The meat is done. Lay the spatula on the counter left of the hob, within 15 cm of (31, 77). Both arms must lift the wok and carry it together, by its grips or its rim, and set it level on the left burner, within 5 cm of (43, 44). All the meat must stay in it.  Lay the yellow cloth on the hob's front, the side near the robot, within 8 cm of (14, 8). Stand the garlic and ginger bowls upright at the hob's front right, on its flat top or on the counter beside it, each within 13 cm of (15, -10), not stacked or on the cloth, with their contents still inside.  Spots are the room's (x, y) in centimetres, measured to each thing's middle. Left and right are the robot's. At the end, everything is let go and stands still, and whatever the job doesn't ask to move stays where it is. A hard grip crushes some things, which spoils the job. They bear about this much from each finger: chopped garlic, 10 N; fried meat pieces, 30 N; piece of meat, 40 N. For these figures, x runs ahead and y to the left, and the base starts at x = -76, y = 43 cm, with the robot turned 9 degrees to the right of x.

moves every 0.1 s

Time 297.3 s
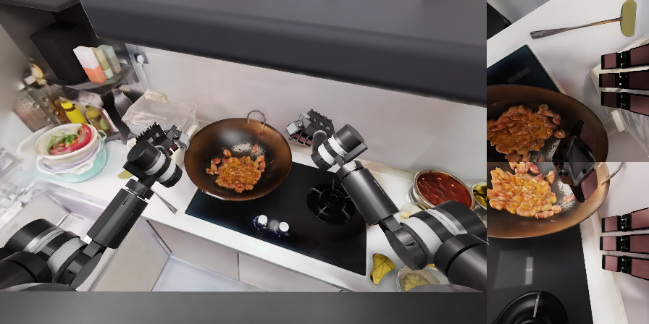C551 R555674422433522570560571535062e596630295 L436675406550524583569431478062e405637286 E500552

R501497500 L499498500
Re496501497
Re495500498
hold
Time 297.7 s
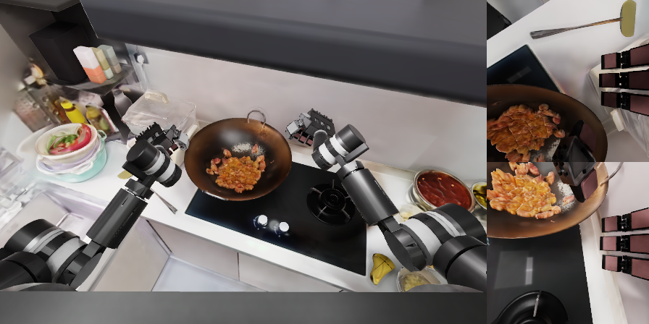C551 R555674422433522570560572535062e596630294 L436675406550523583569431478062e405637286 E500552

hold
hold
hold
hold
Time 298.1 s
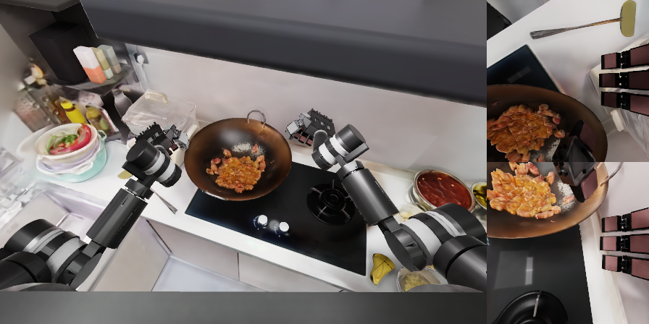C551 R555674422433522570560572535062e596630294 L436675406550523583569431478062e405637286 E500552

hold
R502500501500499499500e502500500
R505502501501497499500e509502500
R510503501502495498500e518506498
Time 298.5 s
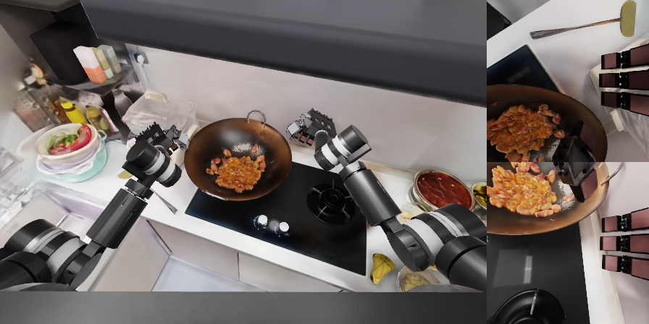C551 R556674422430523568560570538062e599631294 L436675406550523583569431478062e405637286 E500552

R516505500503492496500e527508497
R520507498505489496500e536510494
R525510494505487495500e543510491
R527512488505486493500e548509488
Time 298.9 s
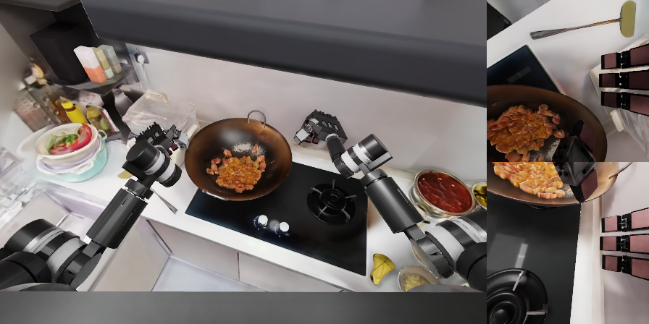C551 R563677421422523558557564552062e613635292 L436675406550523583569431478062e405637286 E500552

R529513482506484493500e553508484
R530516473506483493500e557506479
R532517463505483494500e561503475
R532517454505482494500e562498470
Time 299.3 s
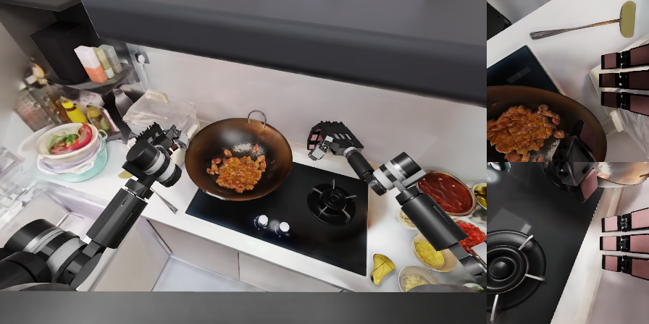C551 R574683409411527537546553572062e637637283 L436675406550523583569431478062e405637286 E500552

R534517447505482495500e562494466
R535516440505484496500e559490462
R536512435505486498500e556486458
R536507432503488501500e555479459
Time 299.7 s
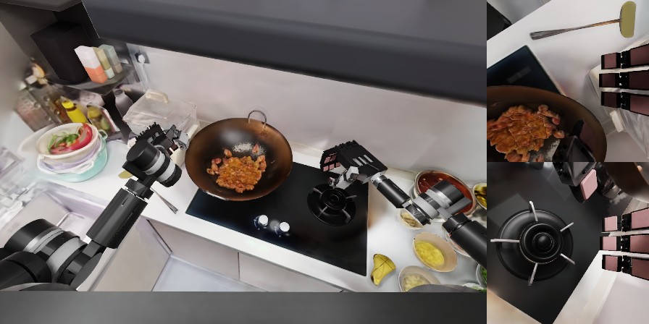C551 R590689378405529513525543587062e666632264 L436675406550523583569431478062e405637286 E500552

R538502433502490502500e549476457
R538497435503493502500e543474457
R537492441503496502500e537472460
R535489447502498503500e531472463
